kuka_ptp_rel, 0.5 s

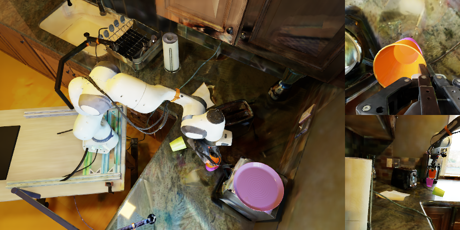R joints -16 11 -1 -112 -6 129 -44, 590 -197 187, 6 -11 -99, -50 85 -13, 4. Camera 388 -532 1287, 2 46 -89, 100 -6 -1

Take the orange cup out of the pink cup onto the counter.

PTP_REL {A1 -4.09, A2 -3.99, A3 -1.91, A4 -5.35, A5 0.96, A6 1.84, A7 -6.41}
GRIP(0.0)
